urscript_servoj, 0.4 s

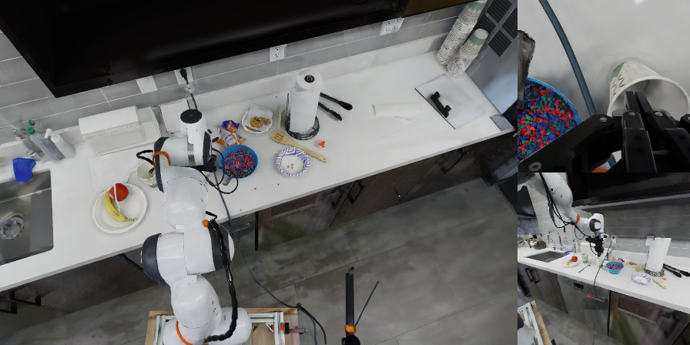R joints 8 13 -2 -108 3 124 12, 619 76 156, 2 4 -100, 15 99 4, 5. Camera -52 -147 1360, 47 -1 -88, -1 -100 0
servoj([0.1459, 0.2336, -0.0409, -1.8822, 0.0568, 2.1667, 0.2145])
rq_move(241)

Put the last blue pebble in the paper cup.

servoj([0.1830, 0.3806, -0.0395, -1.7342, 0.0181, 2.1392, 0.2925])
rq_move(255)
